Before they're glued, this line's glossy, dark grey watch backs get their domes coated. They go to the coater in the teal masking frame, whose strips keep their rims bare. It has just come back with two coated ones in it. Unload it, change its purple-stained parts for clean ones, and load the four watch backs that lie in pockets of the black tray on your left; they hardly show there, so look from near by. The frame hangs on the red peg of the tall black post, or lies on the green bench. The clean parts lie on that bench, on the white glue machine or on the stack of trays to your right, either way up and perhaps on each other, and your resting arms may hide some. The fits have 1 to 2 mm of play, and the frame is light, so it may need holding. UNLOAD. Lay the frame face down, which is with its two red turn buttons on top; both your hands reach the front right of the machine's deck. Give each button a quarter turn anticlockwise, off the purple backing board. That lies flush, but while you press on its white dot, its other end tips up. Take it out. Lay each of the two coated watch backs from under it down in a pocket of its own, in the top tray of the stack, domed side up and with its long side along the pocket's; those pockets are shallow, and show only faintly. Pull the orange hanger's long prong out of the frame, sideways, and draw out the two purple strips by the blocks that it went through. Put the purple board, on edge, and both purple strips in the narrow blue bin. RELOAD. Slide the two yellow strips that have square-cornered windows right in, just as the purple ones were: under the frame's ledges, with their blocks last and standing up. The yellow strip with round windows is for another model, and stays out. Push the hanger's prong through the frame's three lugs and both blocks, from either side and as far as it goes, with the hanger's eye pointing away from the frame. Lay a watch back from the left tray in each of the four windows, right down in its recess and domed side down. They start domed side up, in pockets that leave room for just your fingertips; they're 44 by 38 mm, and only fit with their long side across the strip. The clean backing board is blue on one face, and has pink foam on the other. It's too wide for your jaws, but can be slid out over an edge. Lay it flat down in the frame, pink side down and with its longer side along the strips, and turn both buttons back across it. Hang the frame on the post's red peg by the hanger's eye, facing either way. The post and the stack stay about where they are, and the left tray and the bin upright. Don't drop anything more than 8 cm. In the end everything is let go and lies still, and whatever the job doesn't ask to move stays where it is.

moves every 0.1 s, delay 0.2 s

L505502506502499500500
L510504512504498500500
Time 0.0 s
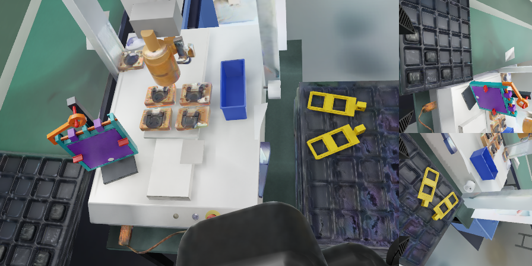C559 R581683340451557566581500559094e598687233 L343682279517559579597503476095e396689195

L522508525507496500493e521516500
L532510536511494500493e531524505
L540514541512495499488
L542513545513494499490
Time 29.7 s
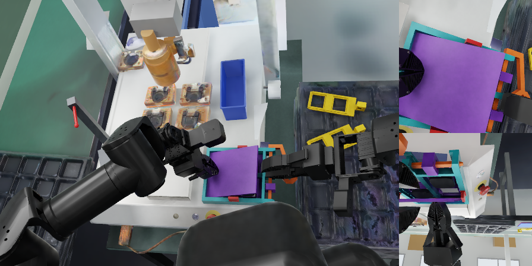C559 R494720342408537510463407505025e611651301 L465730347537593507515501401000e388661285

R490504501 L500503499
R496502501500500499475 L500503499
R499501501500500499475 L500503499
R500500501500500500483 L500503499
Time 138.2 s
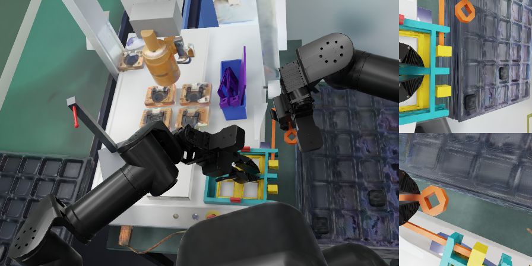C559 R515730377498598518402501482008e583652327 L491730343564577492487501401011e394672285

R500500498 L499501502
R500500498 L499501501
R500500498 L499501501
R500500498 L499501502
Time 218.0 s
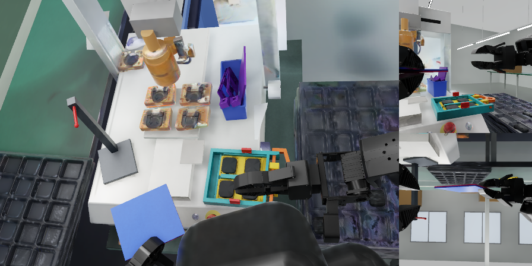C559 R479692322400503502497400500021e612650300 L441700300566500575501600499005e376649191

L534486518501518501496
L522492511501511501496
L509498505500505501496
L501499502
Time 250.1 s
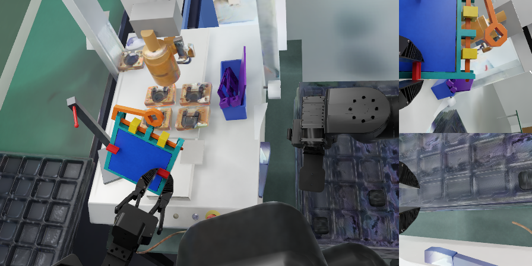C559 R525720356508595529402503518026e600640316 L440691333532519593587533463025e364647222

L472523513512481488490
L471523514512481488490e514549523
L470523516513480488490e520552520
L469522516513480487490
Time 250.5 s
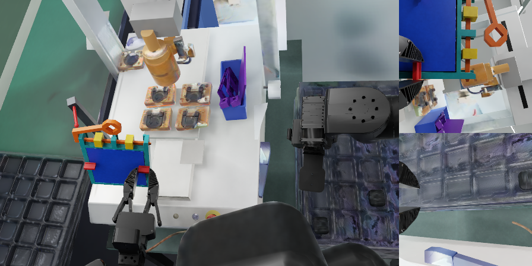C559 R525720356508595529402503518026e600640316 L427697339504496600598520497025e366661233

L474517523510485491490
L478512529507489494490
L485504526504494497490
L492501521e509511503
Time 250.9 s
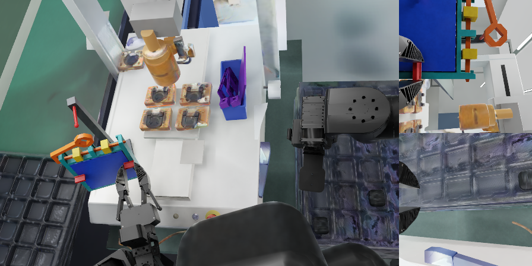C559 R525720356508595529402503518026e600640316 L415704347477482596597503524025e374678241

L496498512e505507498
L497500502
hold
hold
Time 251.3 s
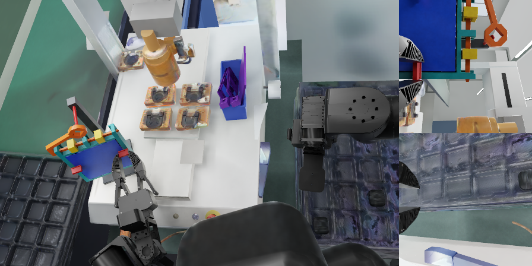C559 R525720356508595529402503518026e600640316 L412705354474480594596501527025e377683244

hold
L499499504
L498500508
L497499512
L496497515
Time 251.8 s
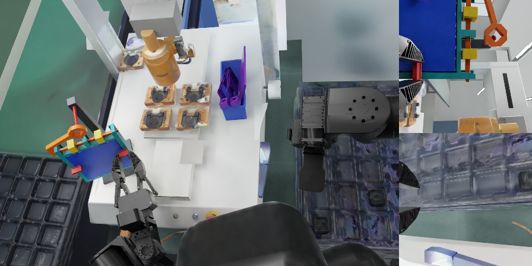C559 R525720356508595529402503518026e600640316 L412705355474480594596501527025e378683244

L496497515
L496497515
L497500513
L497501510
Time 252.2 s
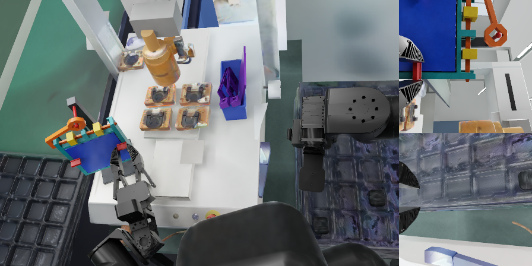C559 R525720356508595529402503518026e600640316 L410706360474481595596501527025e379684247

L499503505
L500503502e505507499
L501502501e504506498
hold
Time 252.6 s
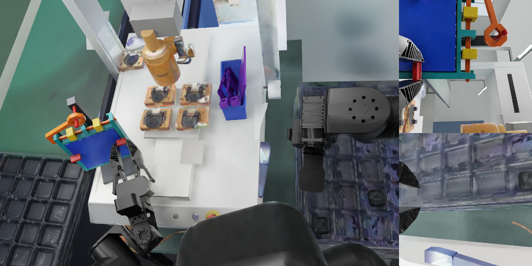C559 R525720356508595529402503518026e600640316 L409707364474480594596501527025e380685249

hold
hold
L500500500500500500527
L500500500500500500527
L500500500500500500522
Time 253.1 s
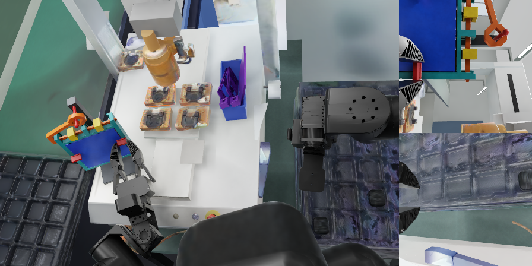C559 R525720356508595529402503518026e600640316 L409707364474480594596501527026e381686248

L500501500500500500509
hold
hold
hold
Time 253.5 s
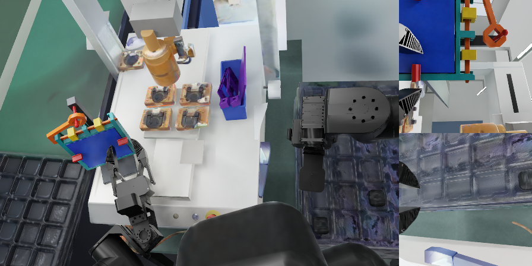C559 R525720356508595529402503518026e600640316 L409707364473480594596501527049e381686248

hold
L503503491
L506505482
L509509467
L512510457
L511511463
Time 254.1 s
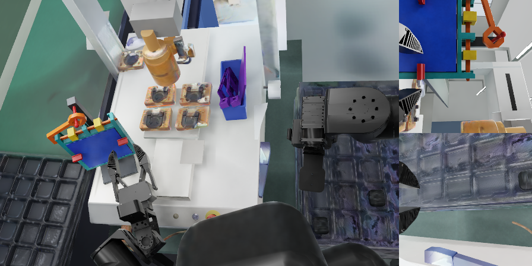C559 R525720356508595529402503518026e600640316 L411708359473479594596501527050e381686246

L508508473e502505480
L503504487e502505486
L499503495
hold
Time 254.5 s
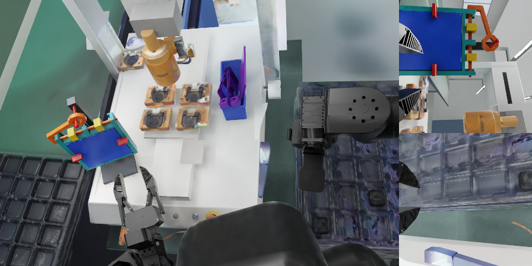C559 R525720356508595529402503518026e600640316 L415711346474479594596501527050e380687239

hold
hold
hold
hold
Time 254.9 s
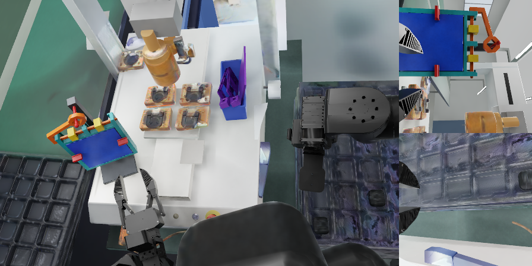C559 R525720356508595529402503518026e600640316 L415711345474480594596500527050e380687237

hold
hold
hold
hold
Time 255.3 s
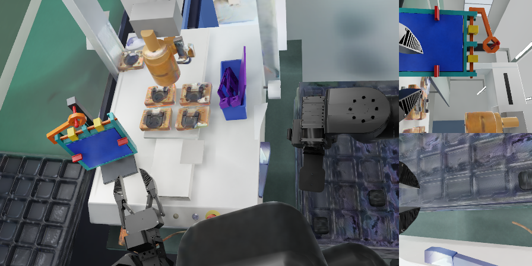C559 R525720356508595529402503518026e600640316 L414711345474480594596500527050e380687237

hold
hold
hold
hold
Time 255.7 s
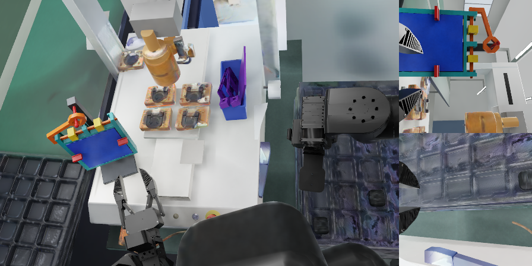C559 R525720356508595529402503518026e600640316 L414711345474480594596500527050e380687237

done
